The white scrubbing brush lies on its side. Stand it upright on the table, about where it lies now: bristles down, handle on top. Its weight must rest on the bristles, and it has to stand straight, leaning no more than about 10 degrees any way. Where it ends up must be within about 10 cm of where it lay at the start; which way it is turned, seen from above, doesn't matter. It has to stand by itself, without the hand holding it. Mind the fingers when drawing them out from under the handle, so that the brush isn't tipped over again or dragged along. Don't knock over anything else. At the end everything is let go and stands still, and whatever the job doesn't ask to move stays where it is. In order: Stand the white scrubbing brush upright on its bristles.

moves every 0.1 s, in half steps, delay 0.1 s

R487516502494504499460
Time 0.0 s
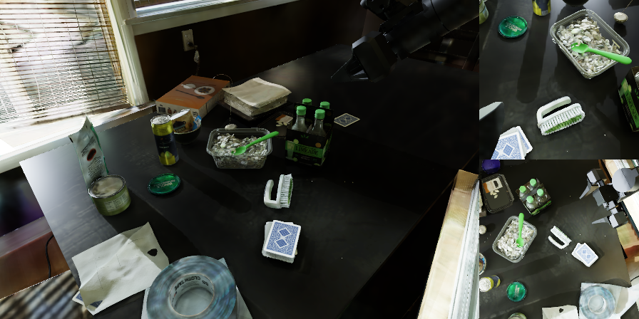C536 R544547377440567544560500580085

R477534506489508499460
R456566510480518496460
R441588514473526495477
R431604515467532494500
R430606517465536493500
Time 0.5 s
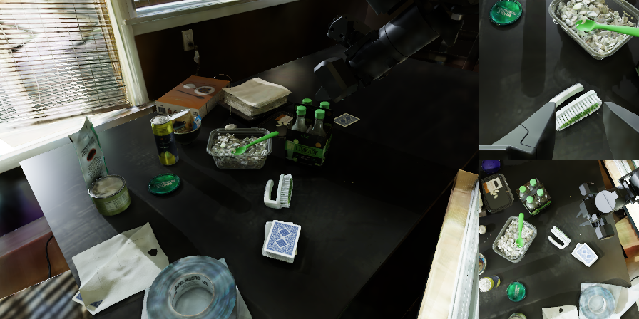C536 R534562379449576540570510571027

R433608519469540490500
R435608520470542488500
R438612519471546487500
R440610523472550485500
R447614524475558482500
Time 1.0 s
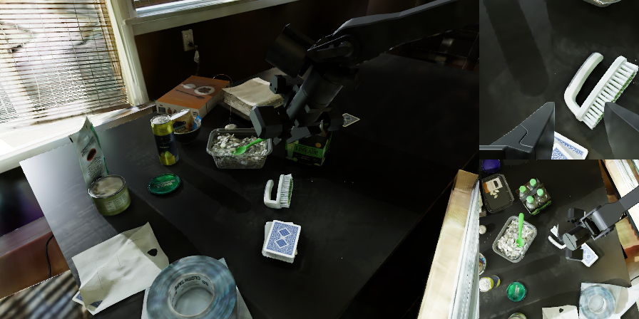C536 R518590383472590533592515536028

R451614524477562479500
R467608523485564476500
R479598523491564475500
R490570519496546482500
R500548513498526490500
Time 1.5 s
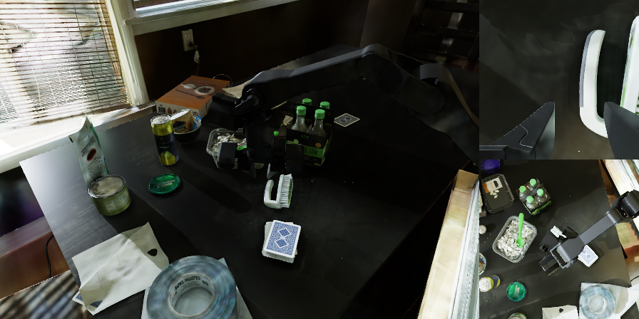C536 R510616387507596526599497483028

R500522509500508496500
R498506504
hold
hold
hold
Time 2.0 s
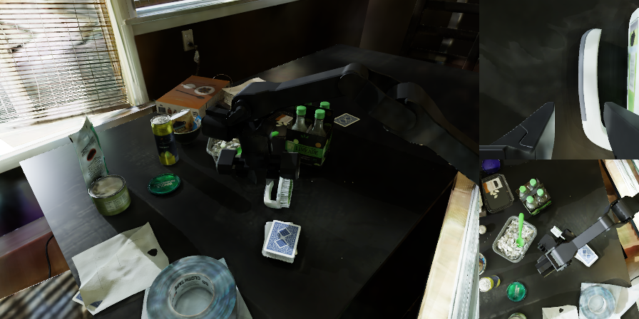C536 R510621389513596525597493477028

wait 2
R508504506487500502500
R514506512478500504500
R517526516480500503500
R512548511487500502500
R506546506
R504534505
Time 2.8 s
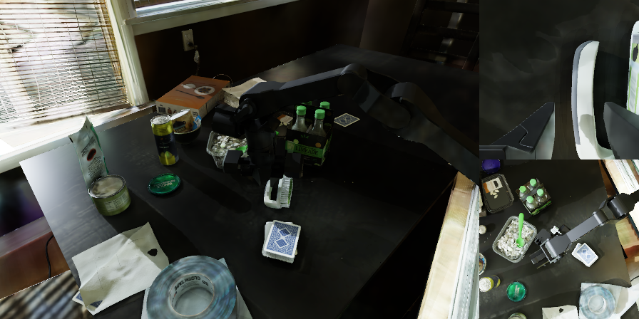C536 R513627391510599513597493477028

R504524502
R503522504
R502514501
R500504500
hold
